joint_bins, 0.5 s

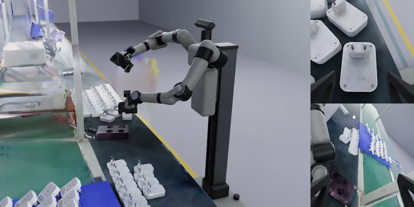R joints -47 74 -51 -97 43 -52 -52, 441 -159 355, 16 97 -19, 75 1 66, 89. L joints -34 8 -58 -77 4 16 -53, 411 -195 52, -19 -73 -65, -97 25 0, 69. Camera 921 1695 819, -32 -88 -34, -94 35 0

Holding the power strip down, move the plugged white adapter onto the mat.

128 128 128 128 128 128 128 254 108 178 123 49 162 160 137 255
